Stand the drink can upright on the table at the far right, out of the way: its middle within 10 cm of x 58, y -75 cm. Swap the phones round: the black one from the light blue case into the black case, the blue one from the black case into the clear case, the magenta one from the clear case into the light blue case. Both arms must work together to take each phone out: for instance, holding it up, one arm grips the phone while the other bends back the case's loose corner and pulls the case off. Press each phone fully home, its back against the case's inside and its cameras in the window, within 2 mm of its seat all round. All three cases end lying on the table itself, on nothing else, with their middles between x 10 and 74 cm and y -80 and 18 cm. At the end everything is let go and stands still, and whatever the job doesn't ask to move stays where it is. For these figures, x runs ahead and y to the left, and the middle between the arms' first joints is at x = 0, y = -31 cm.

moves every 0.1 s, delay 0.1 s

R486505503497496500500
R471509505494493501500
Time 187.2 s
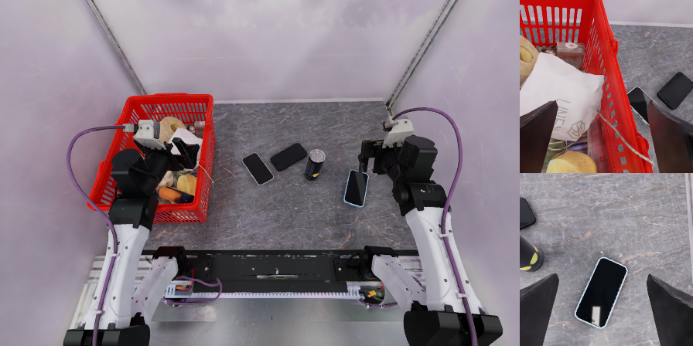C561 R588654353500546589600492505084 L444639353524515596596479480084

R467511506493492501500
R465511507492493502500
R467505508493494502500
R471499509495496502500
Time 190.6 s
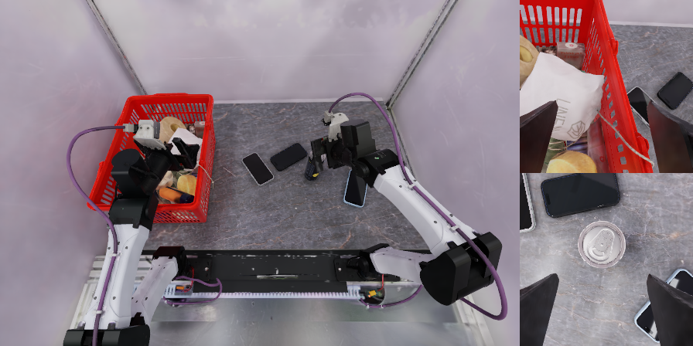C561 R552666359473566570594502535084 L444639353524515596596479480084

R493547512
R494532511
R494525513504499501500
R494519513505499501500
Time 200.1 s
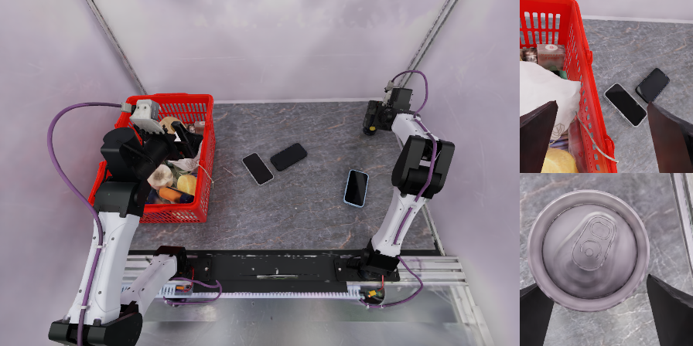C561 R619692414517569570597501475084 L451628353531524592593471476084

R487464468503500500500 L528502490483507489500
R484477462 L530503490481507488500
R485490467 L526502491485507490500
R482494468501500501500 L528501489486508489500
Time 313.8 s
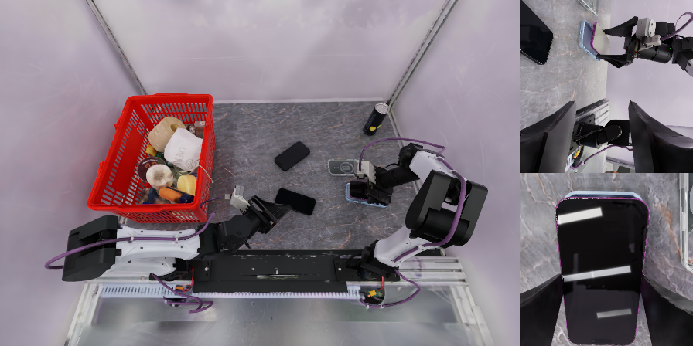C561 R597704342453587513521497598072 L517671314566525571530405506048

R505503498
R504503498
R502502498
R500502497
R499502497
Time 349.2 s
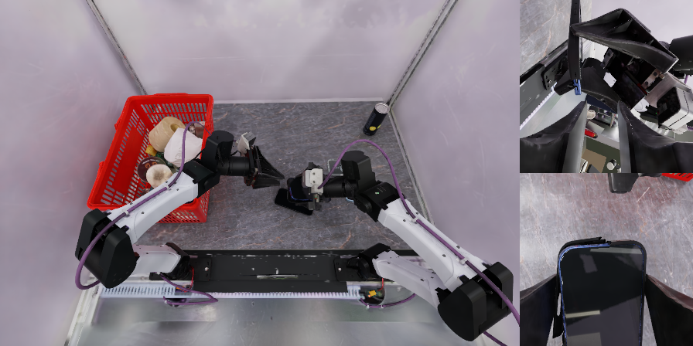C561 R526667328411542519506470595079 L514651329593533515532406510026

R509498519502531498490 L491525491524480506500
R510497521503524500490 L491526494523479507500
R510495521504517502490 L491528502519483509500
R508494518505513502490 L490530505518483510500
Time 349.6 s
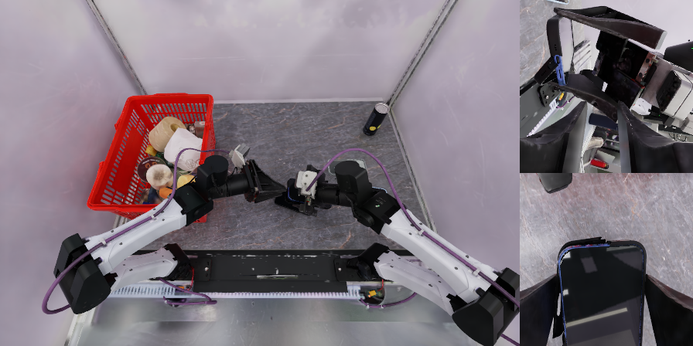C561 R526668328419547534523471593079 L515648319592524532526404498026

R505493515505509503490 L489533508516483511500
R504492514505508503490 L489536504516483512500
R503492511505506503490 L489534503514486512500
R502491509505505503490 L491534511512488513500
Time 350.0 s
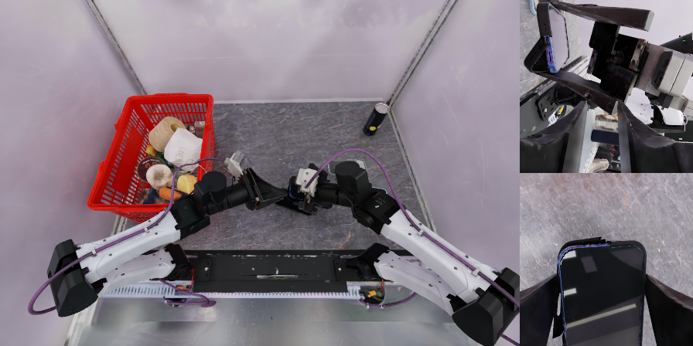C561 R527669330421547540529470591079 L515647316589519543524403492026

R501492507504503502490 L493537517509490515500
R500495504503501501490 L496541519507493516500
R499498502 L498543516506495517500
L498539514507496517500
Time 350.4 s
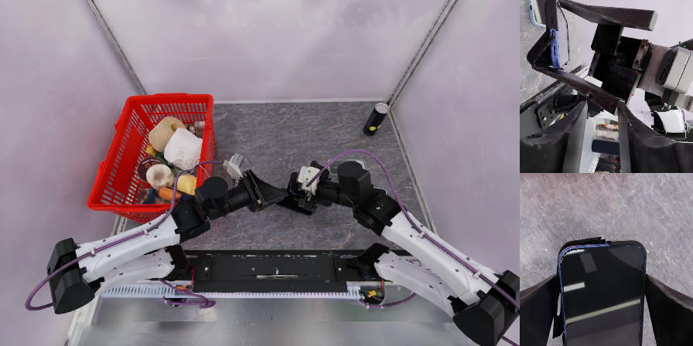C561 R527666332422543545533467589079 L516648317586518547525403491026

L496533512508496515500
L495528511508496514500
L494526510509497513500
L494525510509497513500
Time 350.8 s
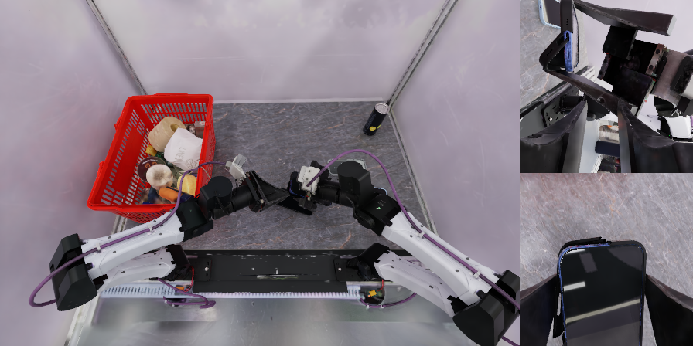C561 R527666332421543545533467589079 L516650318585521548527404493026

L493526510509497513500
L494527509508497513500
L494525508508498513500
L494523505508499512500
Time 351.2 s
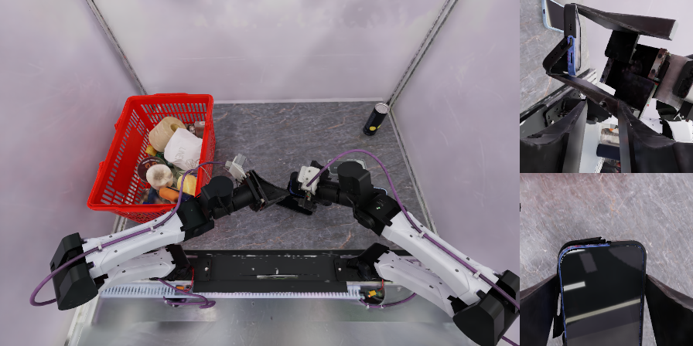C561 R527666332422543545533467589079 L516651319584522550529405493026

L494519502507500510500
L495516501506501508500
L496514499504502507500
L498509499503502504500
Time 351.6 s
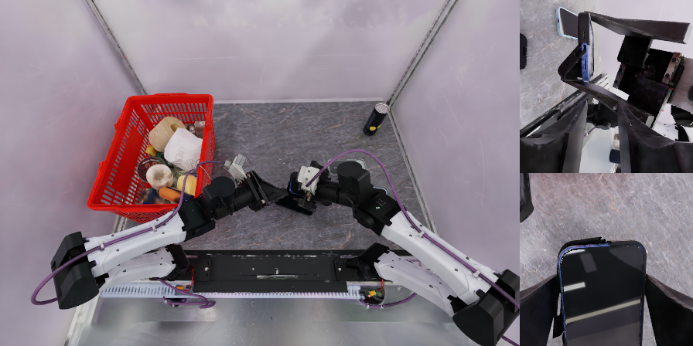C561 R527667332422543545532467589079 L515655320582525552535407489026

L499504499
hold
hold
L500497500
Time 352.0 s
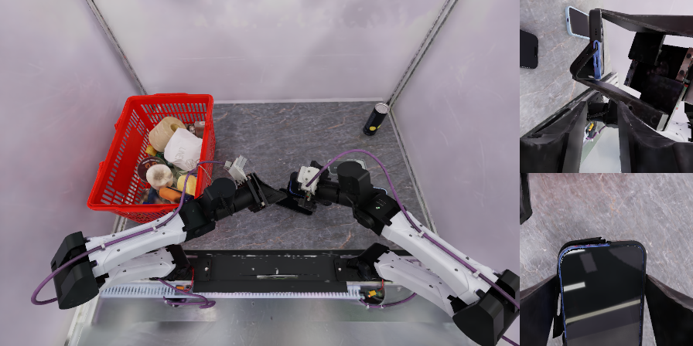C561 R527667332422543545532467589079 L515657320581527552539409486026

L500497501
L500497501
L500498500
L501498500
L501498499
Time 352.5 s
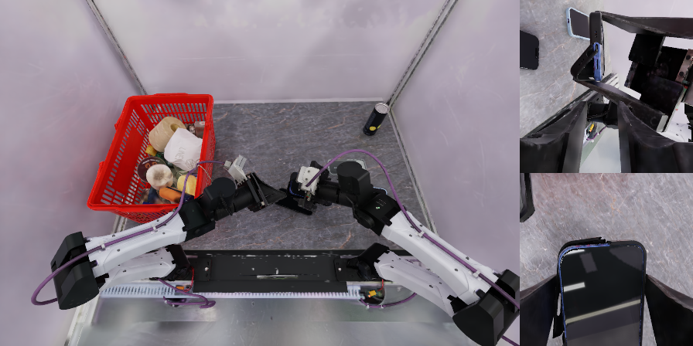C561 R527667332422543544532467589079 L515657320581527552539409486026

L501497499
L501497499
L501497499
L501498499
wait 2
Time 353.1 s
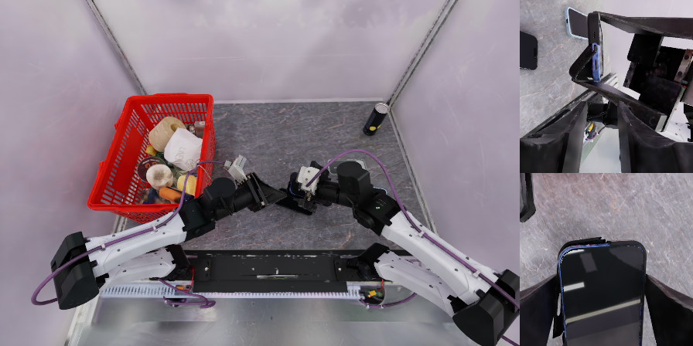C561 R527667332422544544532467589079 L515657320581526552538409486026

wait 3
L503502501499500501500
L505504502498500502500
L506505503497500502500
L508505504497500502500
L509502505498500502500
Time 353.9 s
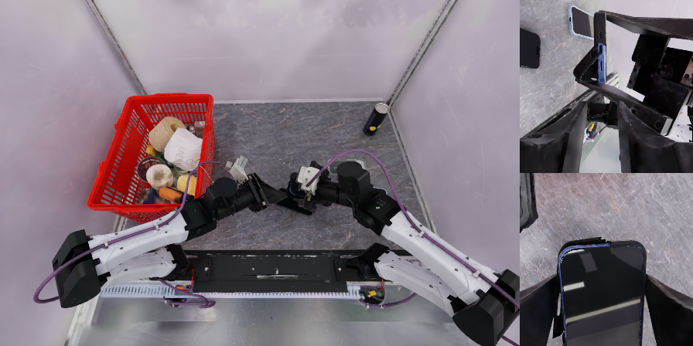C561 R527667332422544544532467589079 L515659321581529552540409488026

L510499505498500501500
L509494505
L507490503
L505489502
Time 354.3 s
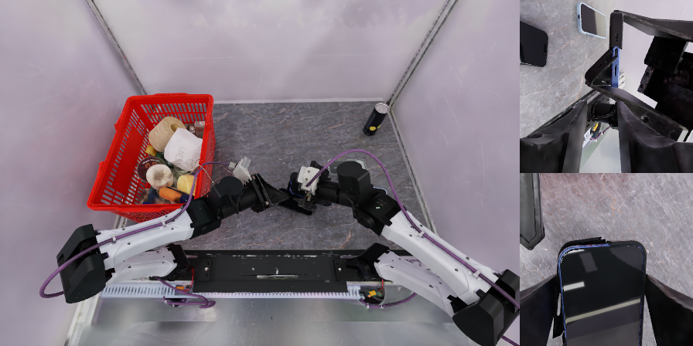C561 R527667332422543544532467589079 L517662321580533551542410491026

L505488502
L505488502
L505488502
L504490502
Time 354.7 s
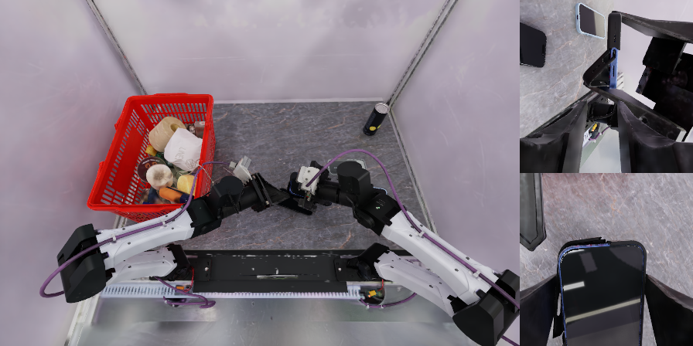C561 R527667332422543544532467589079 L517661322580532551541409491026

L502497500
L501502499
L500503499
L500503499
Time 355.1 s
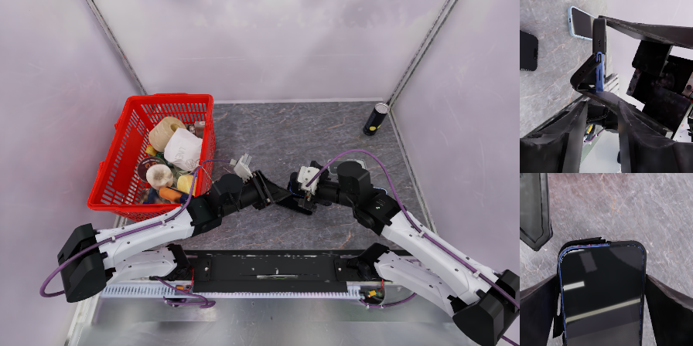C561 R527667332422543544532467589079 L518659322580530551540409490026

L499502500
L499502500
L499502500
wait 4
L503501502
L506502503499500501500
L509502505
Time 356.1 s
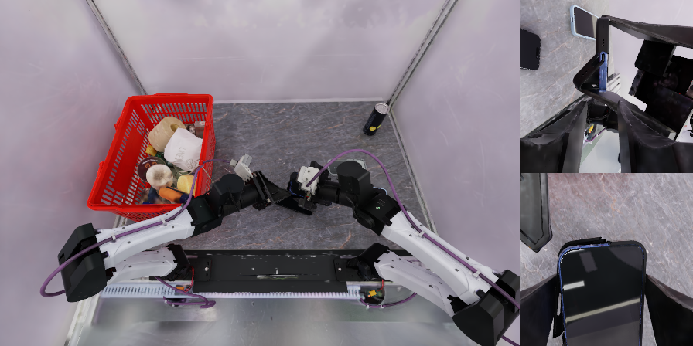C561 R527667332421543544532467589079 L518660322580531551541409491026

L510500506499500501500
L510499507499500501500
L509499507
L509500506499500501500
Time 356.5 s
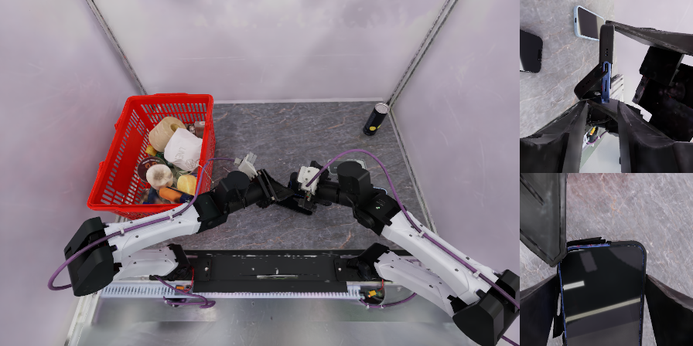C561 R527667332421543544532467589079 L521661324579534551543410492026

L508501505499500501495
L508500504499500500495
L508500505
L506500503
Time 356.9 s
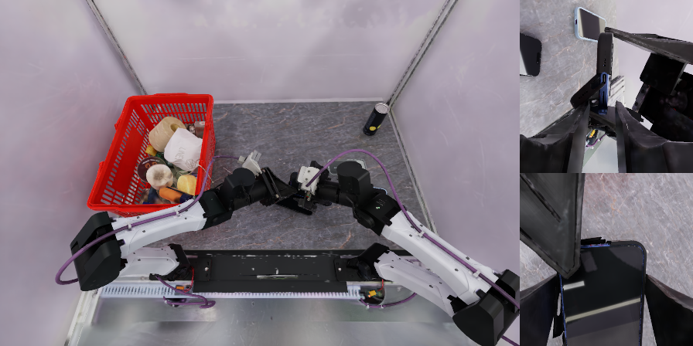C561 R527667332422544544532467589079 L523662326579536550544411493022

L504499503
L502499503
L501498503
L501498503
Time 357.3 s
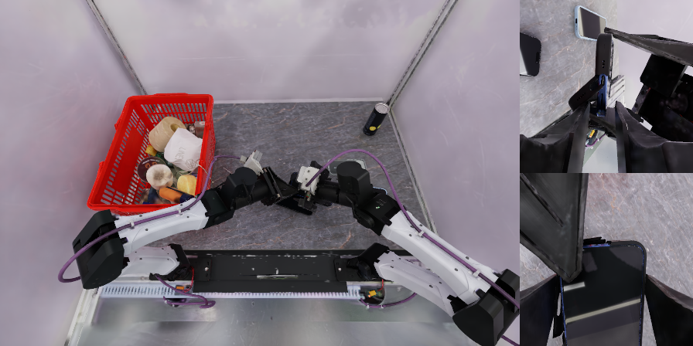C561 R528667332422544545532467589079 L524662326579536549545411494022

L502498502
L501498503
L501498502
L501498502
L501498501
L500498501
L500498502
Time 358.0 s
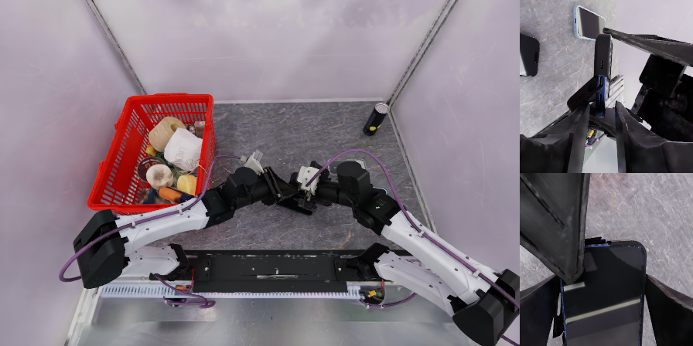C561 R528667332422544545532467589079 L525662326579536549544411494022

L500498501
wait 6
L499500501500500501493
L500500501500500501493
L500500501500500501495
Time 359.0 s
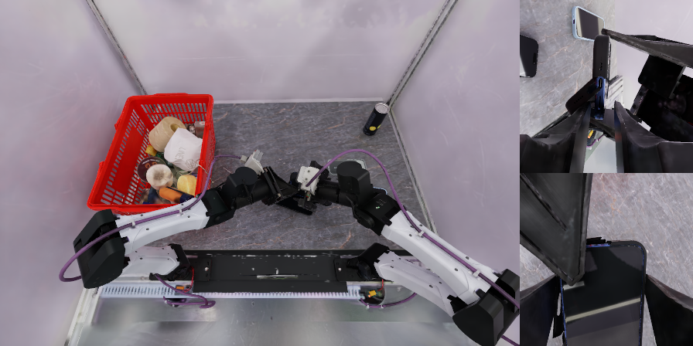C561 R527667332421543544532467589079 L525662326579535549544410493017

R502501501 L500502499
R502502501 L499503499
R502502501 L499503499
R502502501 L500503499499500501485
R502502501 L500503498499500501485
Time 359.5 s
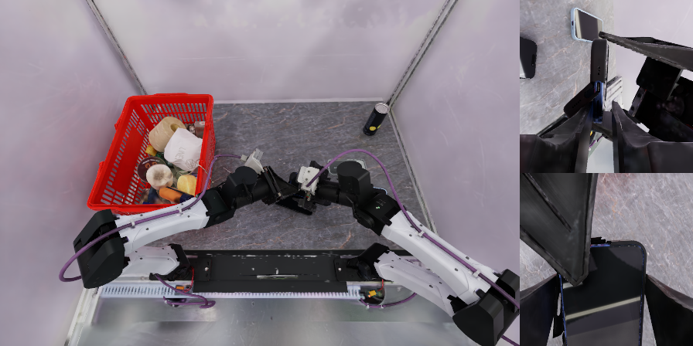C561 R527666332421543544531467589079 L525662326579535550544410494012

R502502501 L500500499500501500492
R502502501 L500500499500500500493
R502502501 L500500500500500500493
R502503502502503499490
R501504502505504498490
R501506503507505497490
R501508504509506497490
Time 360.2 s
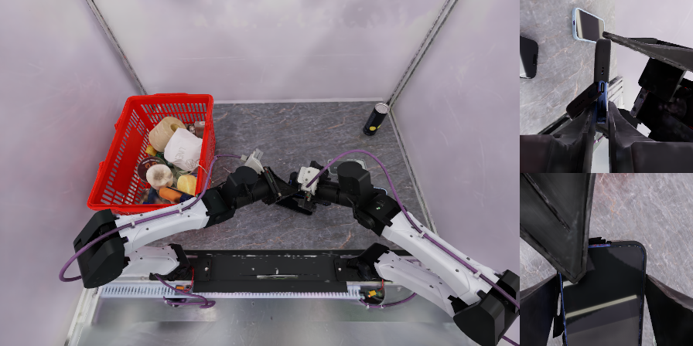C561 R527666332422543545532465588079 L525661326579535550544410494008

R501509505510506497490 L499502500
R500510505510506497490 L499502500
R501510506510506496490 L499502500
R501510507509506496490 L499502500
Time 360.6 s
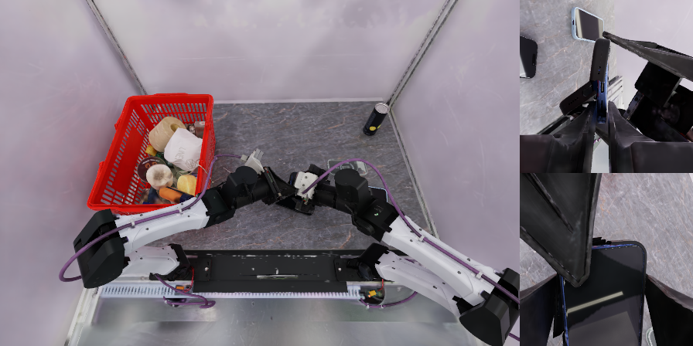C561 R527667332425540552535458584079 L525661326579535550544410493008

R501509508507504497490 L499502500
R502509510505503498490 L499502500
R502510511502502499490 L499502500
R501512512500501499490 L499503499
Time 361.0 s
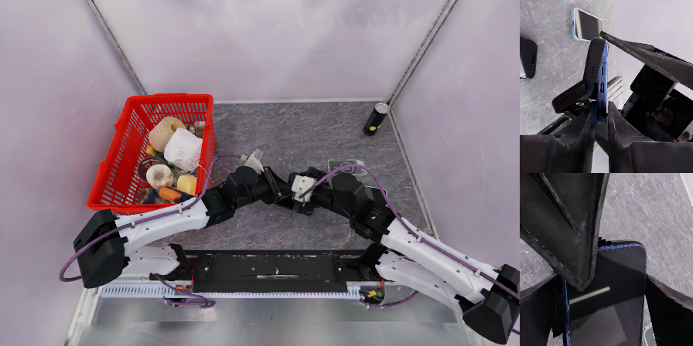C561 R526668333426539555536453581079 L525661327579535550544410493008

R502511510 L499503499
R503514509498500499490 L500503497
R504516508497499499490 L500502497
R504518509496499499490 L500502496
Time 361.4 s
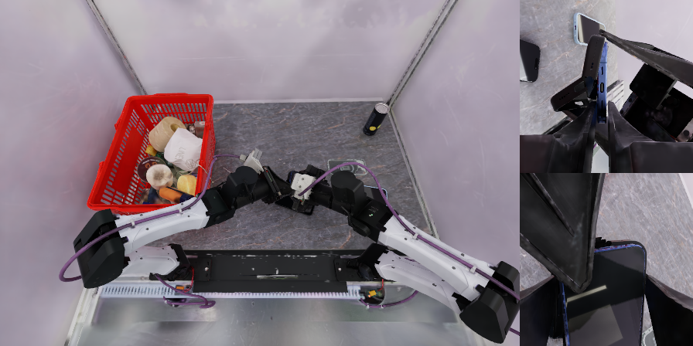C561 R526668334425538554536455582079 L525661328578535552545411494008

R504517507496500499490 L500502497
R503517503496500498490 L500501498
R503517500497500498490
R503516500497500497490 L501499498
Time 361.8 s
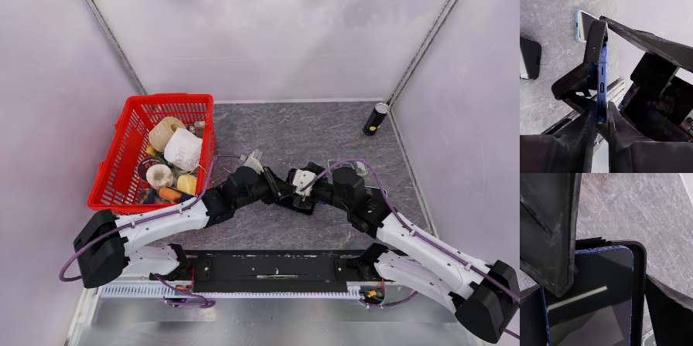C561 R526668336424538554536456582079 L524662327578536551545411494008

R503516500497500497490
R503516500497500497490
R503516500497500497490
R503513499498500498490 L501497500
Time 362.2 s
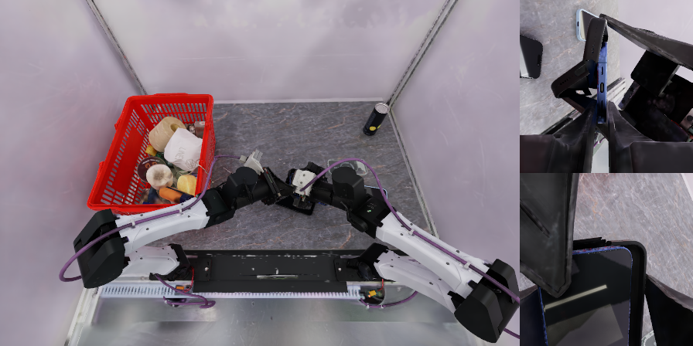C561 R526669337424538553536456583079 L524663327578537550546411495008

R503511499498501498490 L501495501
R503508500 L502494501
R502505500 L502494502
R502503500 L501494502
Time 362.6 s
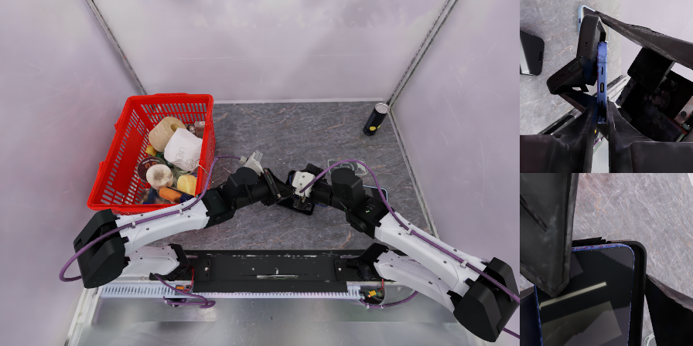C561 R526671336424539552535457583079 L524663326578538549546411495008

R502502500 L501494503
R502502500 L501495502
R502502499 L501494502
R501502499 L501495502
R501502499 L501495503
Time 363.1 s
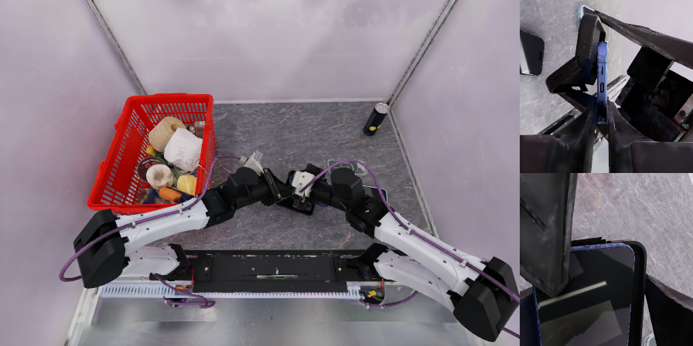C561 R526672337425540552535457583079 L524663326578538549546411495008

R501502499 L501495502
R500502498 L501496502
R500502498 L501496502
L500497502
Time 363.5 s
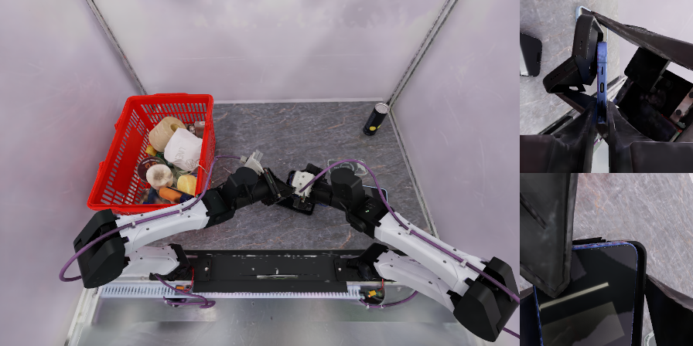C561 R527672337425540553535457583079 L525663326579537550545411494008

L500498501
L500498501
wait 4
L501498500
hold
hold
hold
R509503499
R518507498
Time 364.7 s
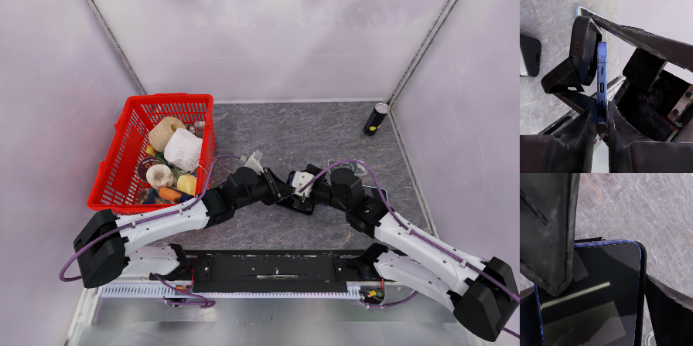C561 R527673336425541553535457583079 L525663326579536550545411494008

R530513496
R536516494
R532517492501496500490
R531519490500494499490
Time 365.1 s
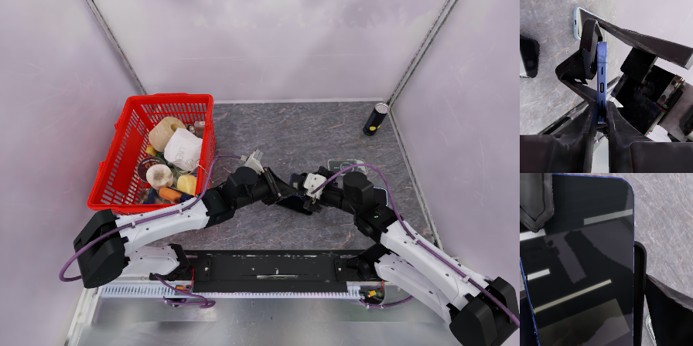C561 R537676336428540557540458581079 L525662326579536550544411494008

R530520489500493499490
R528519489500492499490 L499502499
R528520489500491499490 L499502499
R528519489500490499490 L499503499
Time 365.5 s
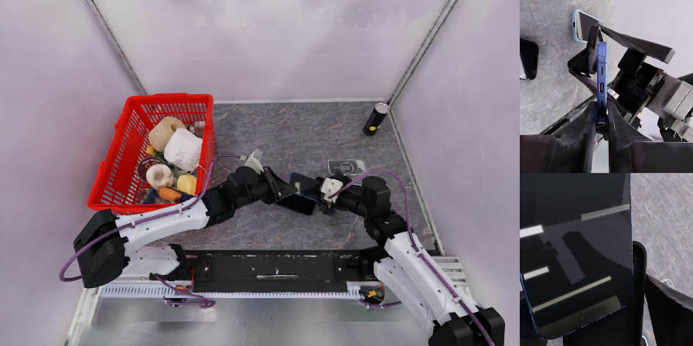C561 R550682336430540558542458580079 L525661327579535551544410494008

R519516490499490500490 L499503499
R510509497498488499490 L499504498
R499504504496485498490 L499503498
R498499514494485497490 L493505497498496501493
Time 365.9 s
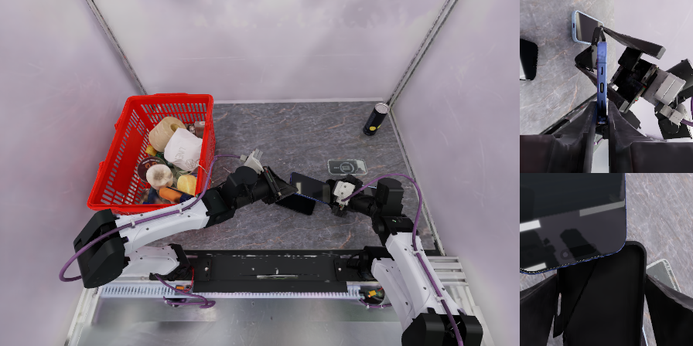C561 R558687335429543556539458582079 L525661327579535551544410494008

R501488525497487496490 L487506497497492501493
R501482529499487496490 L481507497496487501494
R500483528499487496490 L476509497495484501493
R498487527497487496490 L480512499495486501493
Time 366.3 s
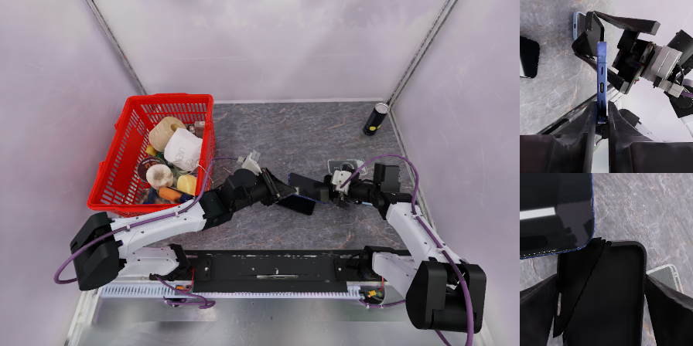C561 R559688342427552545529464589079 L523660326577535554544410496008

R496491527495486496490 L485514502496490502494
R492494527493486495490 L490515503496493502493
R489496527492485494490 L492514502497495502493
R484499527491484492490 L493513501497496502493
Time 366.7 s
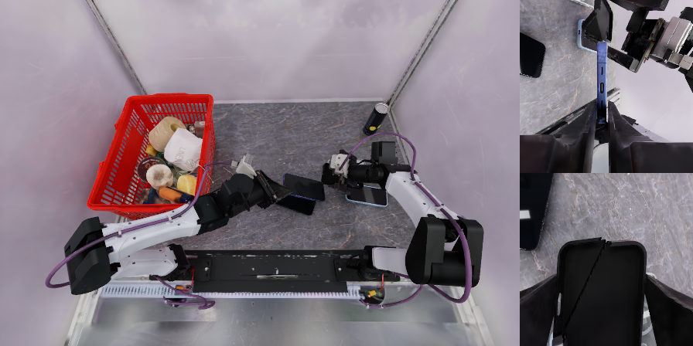C561 R559686353426558535518467593079 L520660326573536559544410500008

R483502525490484491490 L494513501497496502493
R480507523489483490490 L495510500498497501494
R477510520488483490490 L497505500
R473514516487482490490
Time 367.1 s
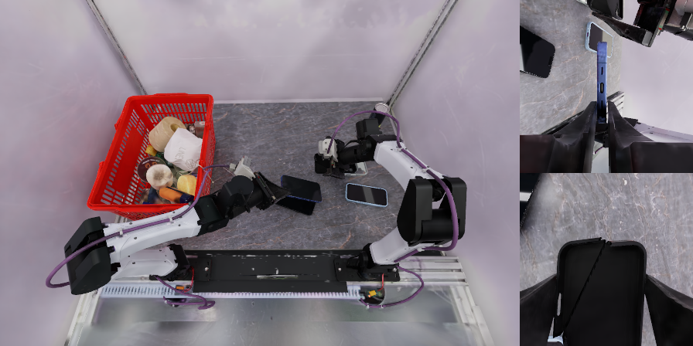C561 R554687364428567519501474596079 L519664326570539560546411504008

R469517512487482489490 L500497500
R466519505487482489490 L501496500
R464520499486482489490 L501497499
R472516494488485492490 L501498500
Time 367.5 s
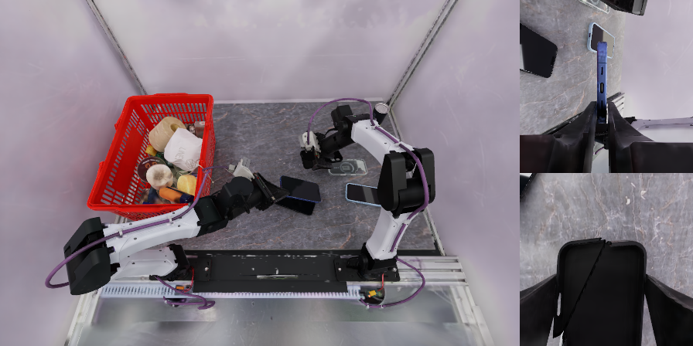C561 R543692371434575500482483597079 L518664326570539561545411505008

R472516490488486492490 L501498500
R473517487488486493490
R473516488489487493490 L501498500
R477519489490488494490
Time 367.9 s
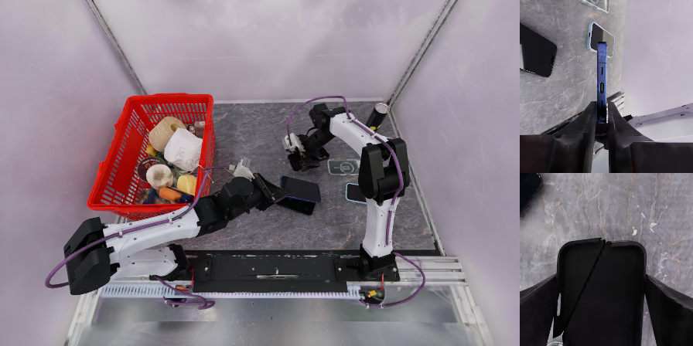C561 R532697372441580486468492594079 L518664326570539560545411504008

R484519486491491495490
R490516488492493497490
R495511491494495498490
R497509495495496499490
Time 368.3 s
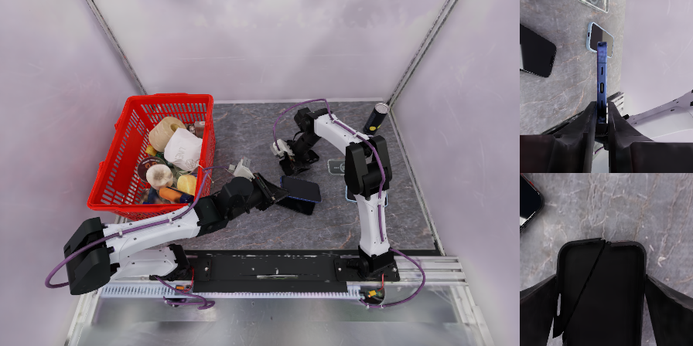C561 R526704370447581477459499591079 L518664326570538561545411504008

R499509495496497500490
R499509495496498500490
R500510495497498500490
R499512494497498500490
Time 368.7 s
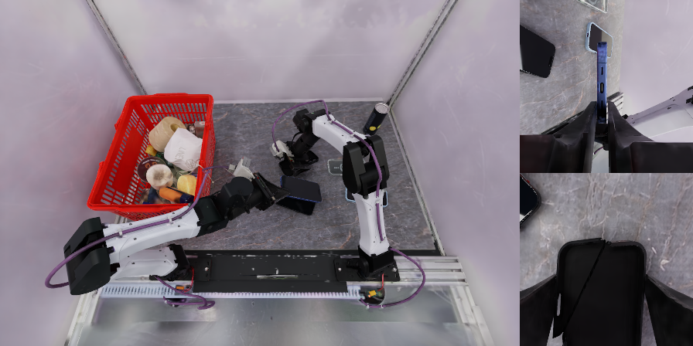C561 R526706370448582476459501591079 L519664326570538561545411504008

R500515493496498500490
R500515492496498500490
R500513492495498500490
R500511492495498500490
